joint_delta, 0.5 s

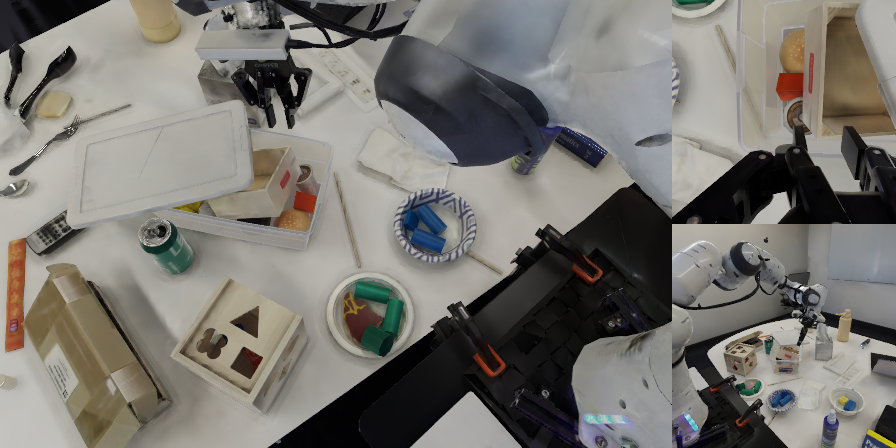R joints 23 61 -30 -71 35 101 40, 643 78 181, -38 16 -91, 77 60 -21, 32. Camera 171 345 830, 35 -29 -89, -64 -77 0

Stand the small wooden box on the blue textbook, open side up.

R506504492506504496495499
